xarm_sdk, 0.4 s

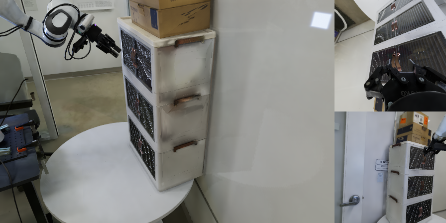R 650 -188 708, 64 -41 -66, 54 84 0, 62. Camera 259 -1349 1125, 42 74 -52, 87 -49 0
arm.set_servo_cartesian([649.5, -188.0, 707.7, 179.8, 48.9, 147.1])
arm.set_gripper_position(601)

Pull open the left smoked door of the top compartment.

arm.set_servo_cartesian([653.4, -191.1, 710.7, 179.6, 49.7, 147.0])
arm.set_gripper_position(607)
